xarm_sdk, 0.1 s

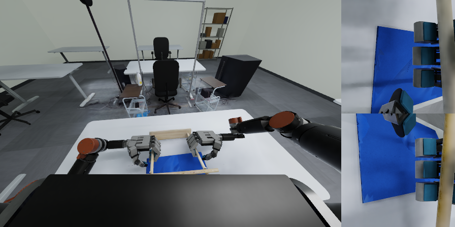R 355 -181 103, -44 13 -89, -46 -88 10, 13, tips -98 -72 131, -87 -92 122, -62 -109 119, -37 -125 116. L 321 119 107, -42 -10 -90, 58 -80 -18, 12, tips -99 73 130, -86 94 120, -59 107 116, -33 121 109. Base. Head 0 43. Camera 122 -2 707, 72 0 -70, 0 -100 0
right.set_servo_cartesian([354.5, -181.0, 102.7, 173.8, 26.9, -30.4])
right.set_gripper_position(76)
right.move_thumb(-98.1, -71.8, 131.3)
right.move_index(-86.7, -92.3, 122.0)
right.move_middle(-61.8, -108.5, 118.6)
right.move_ring(-37.2, -125.4, 116.0)
left.set_servo_cartesian([320.7, 118.6, 107.1, -168.7, 23.3, 40.5])
left.set_gripper_position(70)
left.move_thumb(-99.0, 73.4, 130.3)
left.move_index(-85.8, 93.7, 120.5)
left.move_middle(-58.8, 106.5, 116.1)
left.move_ring(-32.8, 120.5, 109.4)
base.move(0.0, 0.0, 0.0)
head.move(0.0, 43.0)

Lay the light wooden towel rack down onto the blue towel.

right.set_servo_cartesian([349.8, -183.8, 93.1, 173.4, 23.0, -29.4])
right.set_gripper_position(74)
right.move_thumb(-98.2, -72.0, 131.1)
right.move_index(-86.5, -91.9, 121.5)
right.move_middle(-61.7, -108.3, 118.4)
right.move_ring(-37.1, -125.2, 115.7)
left.set_servo_cartesian([315.3, 117.8, 96.8, -170.4, 20.9, 39.9])
left.set_gripper_position(68)
left.move_index(-85.6, 93.4, 120.2)
left.move_middle(-58.4, 105.9, 115.4)
left.move_ring(-32.9, 120.8, 109.7)
